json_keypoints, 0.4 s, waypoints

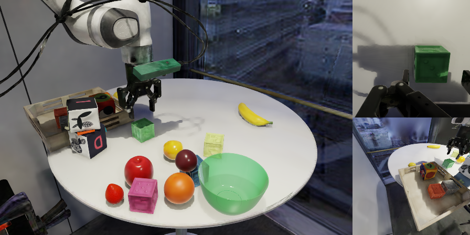R 573 76 88, -1 -2 -100, -100 5 1, 75. Camera 185 -490 448, 60 64 -48, 72 -69 0
{"arm": {"points": [573.9, 78.2, 207.9, 620.2, 73.9, 87.6, 525.6, 78.6, 88.3]}}

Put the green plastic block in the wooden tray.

{"arm": {"points": [571.9, 79.0, 155.5, 617.7, 77.4, 35.1, 524.0, 81.6, 35.9]}}
